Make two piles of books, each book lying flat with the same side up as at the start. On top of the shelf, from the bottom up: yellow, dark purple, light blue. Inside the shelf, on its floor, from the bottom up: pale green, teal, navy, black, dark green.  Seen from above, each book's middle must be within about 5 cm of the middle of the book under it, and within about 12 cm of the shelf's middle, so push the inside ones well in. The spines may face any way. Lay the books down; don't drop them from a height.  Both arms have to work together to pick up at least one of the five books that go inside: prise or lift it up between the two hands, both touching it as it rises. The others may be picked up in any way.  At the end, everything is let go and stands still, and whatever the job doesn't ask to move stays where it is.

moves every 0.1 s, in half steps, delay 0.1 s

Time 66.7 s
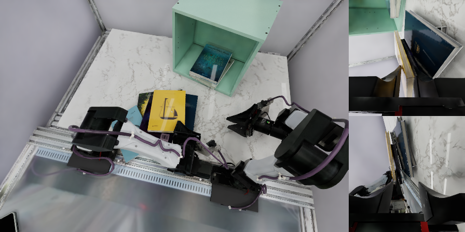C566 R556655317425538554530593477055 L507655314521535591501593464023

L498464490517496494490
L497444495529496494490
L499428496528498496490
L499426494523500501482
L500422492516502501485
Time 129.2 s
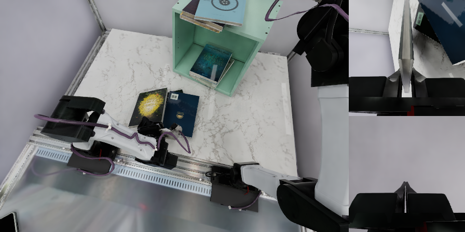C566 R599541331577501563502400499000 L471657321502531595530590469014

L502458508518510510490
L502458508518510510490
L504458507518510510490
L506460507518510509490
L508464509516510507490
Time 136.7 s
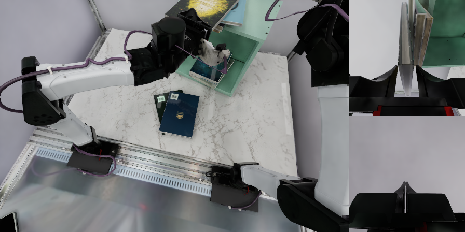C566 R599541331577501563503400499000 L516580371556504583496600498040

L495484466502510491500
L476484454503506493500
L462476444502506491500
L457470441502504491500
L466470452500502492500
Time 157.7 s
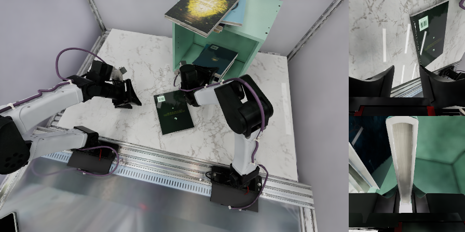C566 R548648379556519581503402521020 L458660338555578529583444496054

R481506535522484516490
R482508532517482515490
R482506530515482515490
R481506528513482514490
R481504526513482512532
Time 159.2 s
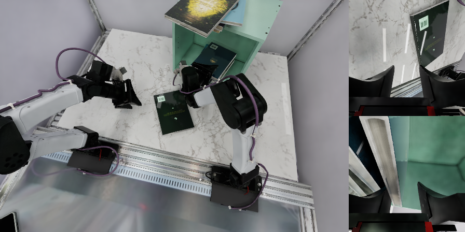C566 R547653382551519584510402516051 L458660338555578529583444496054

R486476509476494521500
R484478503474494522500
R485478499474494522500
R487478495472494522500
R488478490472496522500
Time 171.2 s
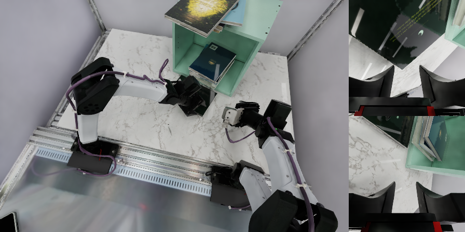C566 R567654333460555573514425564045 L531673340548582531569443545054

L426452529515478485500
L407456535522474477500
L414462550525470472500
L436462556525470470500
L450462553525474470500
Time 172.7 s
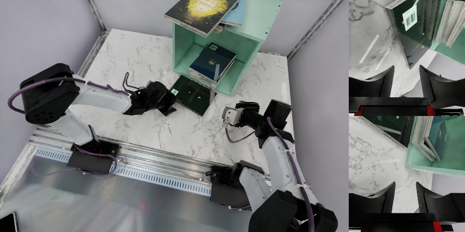C566 R567654333460555573514425564045 L505668344552567553549426546054

L498484521505492495500
L498488513504494497500
L499494506
hold
hold
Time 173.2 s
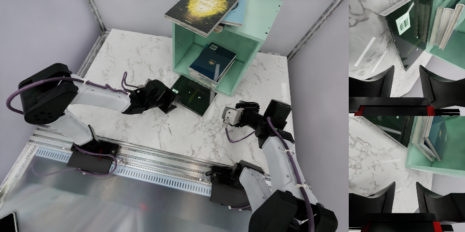C566 R567654333460555573514425564045 L505665347552564556545424546054

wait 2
R493502507504492501500 L510510500
R486506513511486502500 L519520502
R473512526521472504500 L527528505
R459516537532458506500 L536538505
R454512544540452506500 L534532507
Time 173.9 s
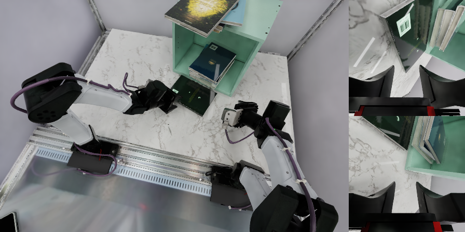C566 R565656334455552573511423562045 L505668348551565557545424546054

R451500549548448504500 L533520510
R452486545554448503500 L529510510
R451472541560448504500 L527508511
R457472527555458501500 L529508521
R462474514549466498500 L534510526
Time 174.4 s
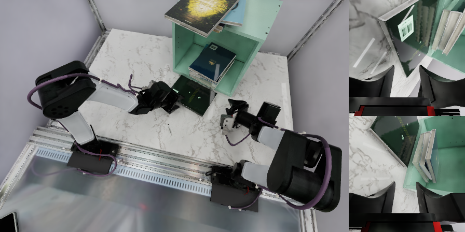C566 R558663340435538566501414550045 L508671350551565557545424547054

R473472506540478496500 L535510532500502500500
R480472504534484495500 L535510532
R486478501522488498500 L537510523498500500500
R488484500514490499500 L539510519498498502500
R490490500508492500500 L528510515
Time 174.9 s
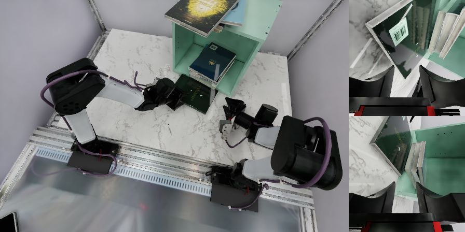C566 R555661341430527566496406534045 L514671354551564557543423547054

R491494498506492501500 L521508514
R491496498504494501500 L521506514
R491498498502494502500 L519506514
R493500497 L519506514
R496502499 L519506514
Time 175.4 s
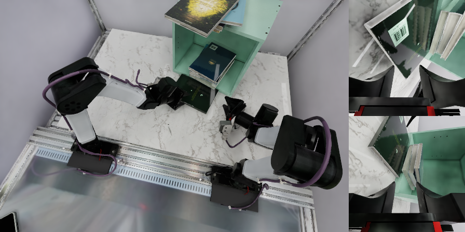C566 R555660341428525565494405531045 L514671354550566556545425548054

L519506514
L519506514
L519506514
L519504514
L519504514
L519506514
L519504514
L518500510
L516496509
L516492509
L517488511
L517484511
L517482511
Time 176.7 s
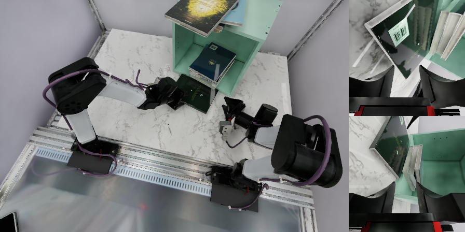C566 R554660341428525564495405531045 L514671354550566556545425549054

L517480511
L517476511505498497500
R500504510496498503500 L517474511505498495500
R500508520495494507500 L517470511505498495500
R495520527497494507500 L517466511505498495500
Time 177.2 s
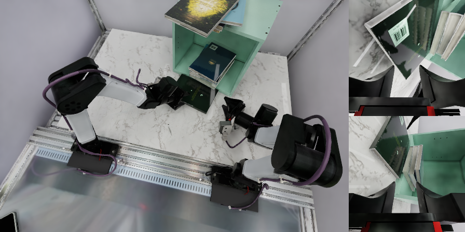C566 R554661341427525564495405532045 L514671354549567556546426549054

R494522530501494506500 L517464511505498495500
R492512522505494503500 L517464511505498495500
R496502519509496502500 L517458511507498494500
R498496519511498502500 L518452510507498494500
R497494515509498502500 L518454510507498493500
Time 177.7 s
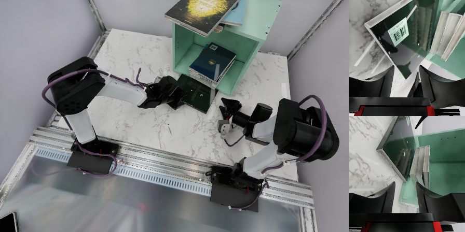C566 R553667344425525561496406535045 L514671354548568556546427550054

R497496507507498503500 L518452510507498493500
R498492500508500500500 L521450512507498493500
R497496496506502501500 L521448512507500493500
R496502491502504500500 L520448510505500493500
R495504487500506500500 L511464502
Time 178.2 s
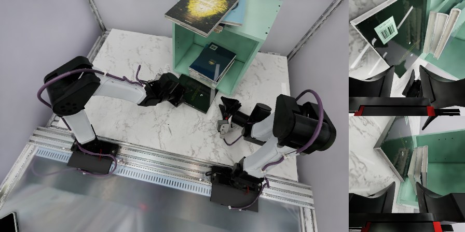C566 R552667345425523562496405530045 L516665356549565558543424548054

R500502490500508498500 L506478499
R503502495500508498500 L504488497
R506502499500508498500 L504492497
R506502501498506498500 L504492499
R506506499498506498500 L506490499
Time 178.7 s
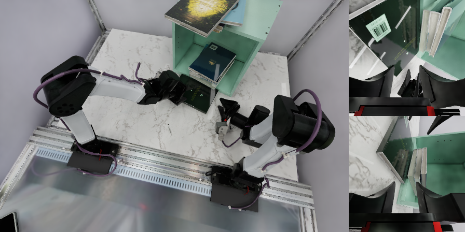C566 R551667343425522563496404529045 L516663356550564558543423548054

R506506499496506499500 L506490499
R505506497496504501500 L506490499
R504504499 L504494497
hold
hold
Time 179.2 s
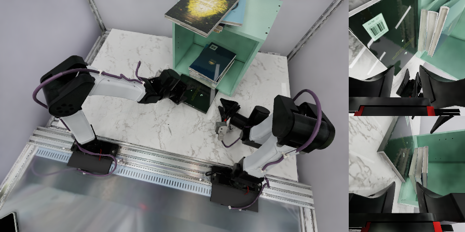C566 R551667343427523564496405530045 L517661357550565558543424548054

hold
hold
hold
L494510491498492502500
L488520480495482503500
L480530471493474506500
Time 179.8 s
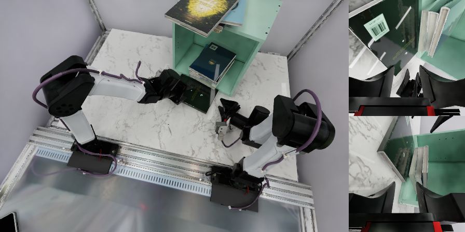C566 R552668343427523564496405531045 L516662357548565559543424549054

L474538464489470506500
L468548472489472508500
L461558481490474510500
L466564493494480509500
L473570497496486509500
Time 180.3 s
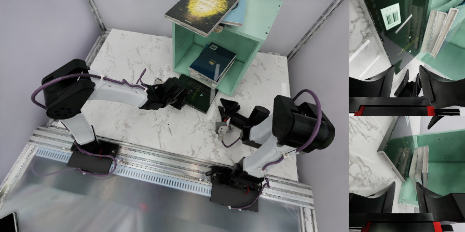C566 R552668343427523564496405531045 L516663352541567562535426557054

L480570502496492511500
L487568507496496511500
L492556510498498509500
L497542513497498507500
L501534516
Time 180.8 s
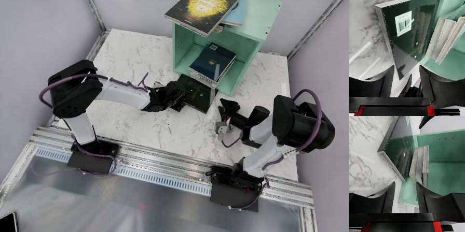C566 R551668343427524564496405531045 L515669352537569563535427559054

L502530522
L503528524
L502528522
L501530516
L500530512499502506500
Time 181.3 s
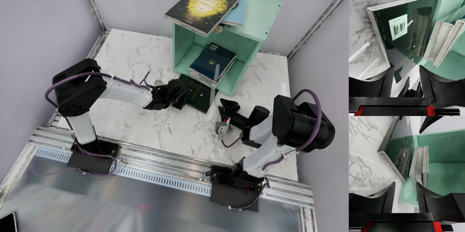C566 R551668343427524564496405531045 L516669356536568564533427559054

L497534507497504507500
L495534505497504507500
L495532505497504507500
L496532503497504507500
L498532502497504507500
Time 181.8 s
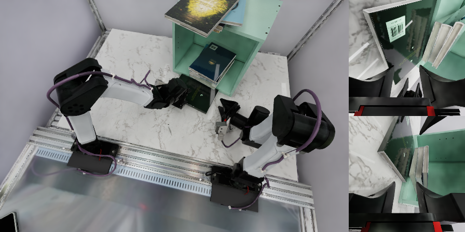C566 R551668343427524564496405531045 L516669357536568564533427560054

L498532500497504507500
L496528501499504506500
L491528498497502507500
L489528494496502509500
L486526493496502509500
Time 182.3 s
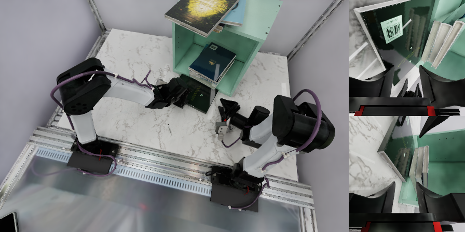C566 R551668343427524564496405531045 L518669358538567564532425558054

L484526491496502509500
L484526491496500509500
L486526491496500509500
L491508498496500509500
L498488502496500509500
L489488486496500509500
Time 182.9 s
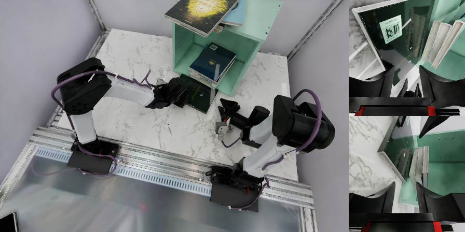C566 R551668343427523564496405531045 L518669358538567564533426558054

L475490468497500507500
L466490454
L458490443
L468502455
L482516471
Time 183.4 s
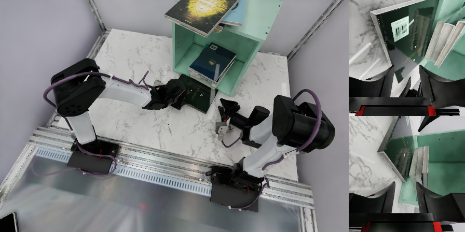C566 R551668343426523564496405531045 L514670354536570562537428559053

L501508496503496495500
L517494513506494489500
L518494517504496491500
L518496517503496493500
L513496512
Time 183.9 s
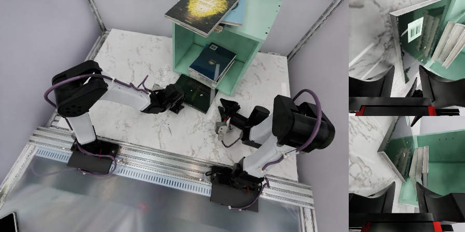C566 R551668343426523564496405531045 L513674352536570562537429560053

L508496509
L501496504
L501496504
L501496504
L501496504
L500496502
L500496502
hold
L500496502
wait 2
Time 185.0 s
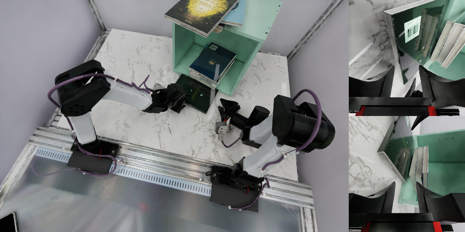C566 R551668343426523564496405531045 L514674353536570562536428560053

hold
L504496507
L507496513
L508496517
L508496519
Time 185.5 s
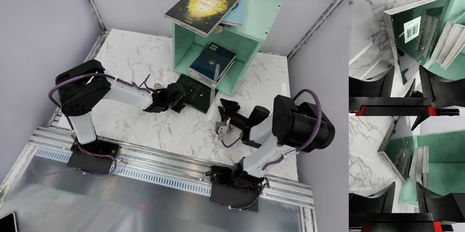C566 R551668343426523564496405531045 L515674354535570562536429560053

L509496516
L510496518
L513496522
L513496524505502497500
L513496524505500497500
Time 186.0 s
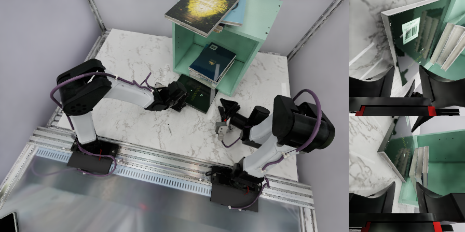C566 R551668343426523564496405531045 L515674354534572561537430562053

L513494524507500494500
L513494524507500494500
L513494524507500494500
L513494524507500494500
L513494524509500494500
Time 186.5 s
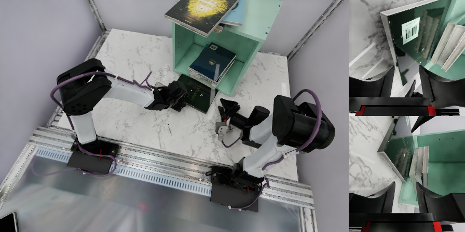C566 R551668343426523564496405531045 L515674354534573560538431562053

L513494524509500492500
L513494524509500492500
L513494524509500492500
L513494524509500492500
L513494524509500492500
L513494524509500492500
L513494524509500492500
L513490524509500492500
L513486524509500492500
L513484522509500492500
L513480522509500492500
L511478522509500492500
L511476522509500492500
L511474522509500492500
L511472522509500494500
L511472522509500492500
L511472522509498492500
L511472522509498492500
L511472522509498492500
L511472522509498492500
L510472520509498492500
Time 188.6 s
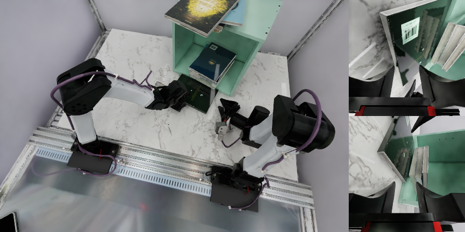C566 R551668343426523564496405531045 L515674354534573559539432562053

L510472520509498492500
L510474520509498492500
L510474520509496492500
L510474520509496492500
L510474520509496492500
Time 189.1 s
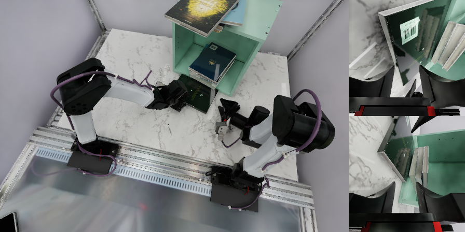C566 R551668343426523564496405531045 L515674354534573559540432561054

L510474520509496492500
L510474518509496492500
L510474518507494493500
L508476519506494491500
L508476519506494491500
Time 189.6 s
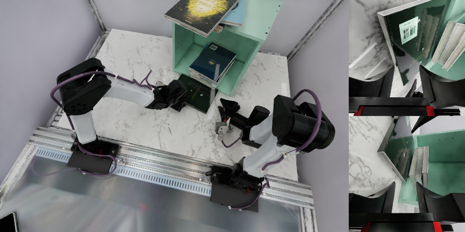C566 R551668343426523564496405531045 L515674354534573559541432561054

L509476516506494491500
L509476516506494491500
L509478516507496493500
L509478516507496493500
L509478516507496493500
L509478516506494491500
L509478516506494491500
L509478516507494493500
L509478516507496493500
L510476518507496493500
L510474520507496493500
L510470520506494491500
L513468522506494491500
L513468522506494491500
L512470520506496491500
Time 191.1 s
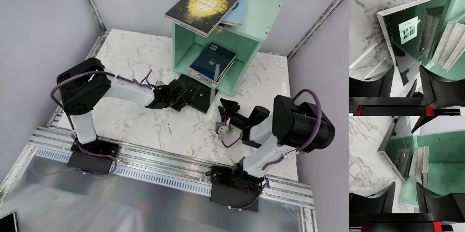C566 R551668343426523564496405531045 L515674354534574559541432561055

L512470520508496490500
L512470520508496490500
L514470520508496488500
L514470520508494488500
L514470520508494488500
L514470520508494488500
L514470520508496488500
L514468520508496488500
L514470520508494488500
L514470520508494488500
L514470520508494488500
L514466520508496488500
L514462520508494488500
L512460520508494488500
L512458520508494488500
L512454518508494488500
L512452518508496488500
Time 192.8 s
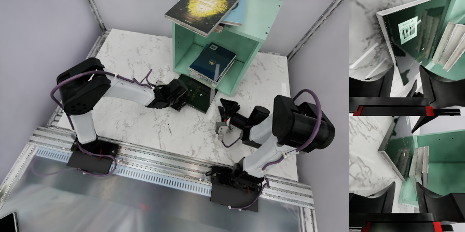C566 R551668343426523564496405531045 L515674354533574559542433561055

L512448518508496488500
L512444518508496488500
L512440518507496486500
L513434516509496486500
L513430516509496486500
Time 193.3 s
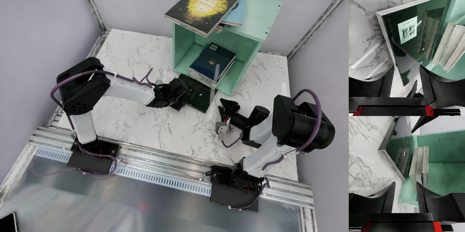C566 R551668343426523564496405531045 L514674355532575558543434562055

L515426515509496484500
L515422515509496484500
L517420515509496484500
L517420515509496484500
L518420517510496482500
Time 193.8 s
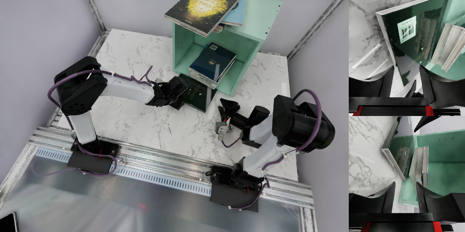C566 R551668343426523564496405531045 L514672355531576558543435562055

L520422516510496482500
L520422516510496482500
L520424516510496482500
L520426516510496482500
L522428516510496480500
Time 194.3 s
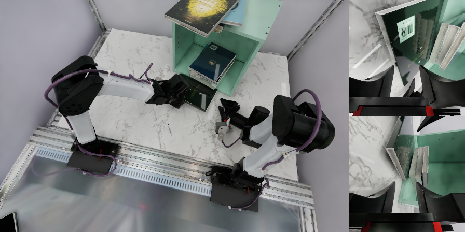C566 R551668343426523564496405531045 L514669355530576558544435562055

L522432516510496480500
L522434516510496480500
L522434516510496480500
L522434516510496480500
L522434516510496480500
L522434516510496480500
L522434516510496480500
L522434516510496480500
L522434516510496480500
L522434516510496480500
L522434516510496480500
L522434516510496480500
L500500500500500500500
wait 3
L505494505
L510490508
L513484512
L515478513
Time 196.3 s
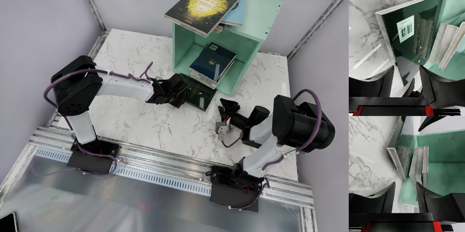C566 R551668343426523564496405531045 L514669355529576557545436563055

L515472515
L515466515503498493500
L515462515504498491500
L515460515504498491500
L516456517506498491500
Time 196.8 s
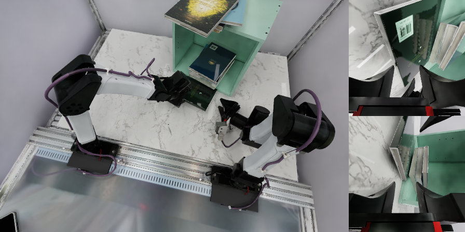C566 R551668343426523564496405531045 L514668355527578556547439563055

L516452517506498489500
L516450517506498489500
L516448517506498489500
L518446517507498486500
L518444519507496486500
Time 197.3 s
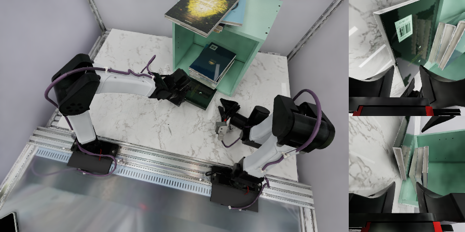C566 R551668343426523564496405531045 L514666356526580555549440564055

L518444519509496486500
L518444519509496486500
L518448517509496484500
L518450517509496484500
L518450517509496484500
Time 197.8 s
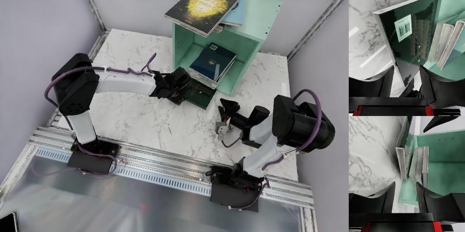C566 R551668343426523564496405531045 L514665356525580554549441564055

L518450517509496484500
L518450517509496484500
L518452517509496484500
L518452517509496484500
L518452517509496484500
L518452517509496484500
L518452517509496484500
L518452517509496484500
L518452517509496484500
L518452517509496484500
L500500500500500500500
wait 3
R487506505502500498500
R471512510
R462518516501498496500
